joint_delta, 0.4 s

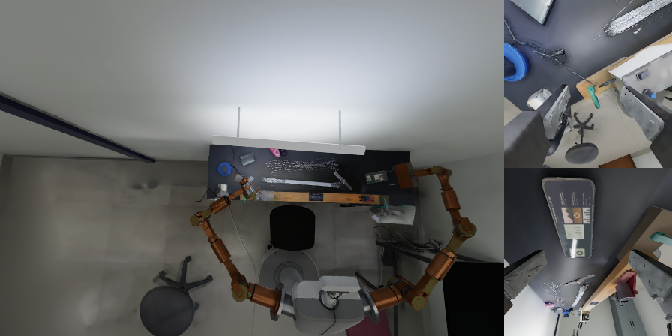R joints 51 39 -43 -38 143 81 71, 628 -571 109, -8 32 -94, -98 -21 2, 84. L joints -39 37 -20 -92 -92 102 -27, 545 390 183, 1 -8 -100, -51 -86 7, 49. Camera 456 387 1507, 15 -1 -99, 3 -100 2

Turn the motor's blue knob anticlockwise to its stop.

R496504499506500503502500 L492542510411483521651493
